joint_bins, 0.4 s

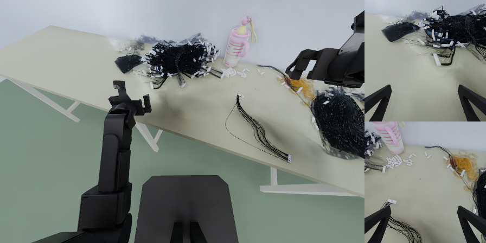R joints -76 70 82 -137 -83 -80 43, 512 -347 216, 71 -17 -68, -24 -97 0, 99. L joints -1 -4 1 114 6 1 -42, 559 218 61, 94 -1 -33, -1 -100 3, 99. Torso joints 120. Base. Camera 218 24 437, 50 0 -86, -1 -100 0

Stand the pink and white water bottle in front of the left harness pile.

128 128 128 128 128 128 128 253 128 128 128 128 128 128 128 252 128 143 123 133
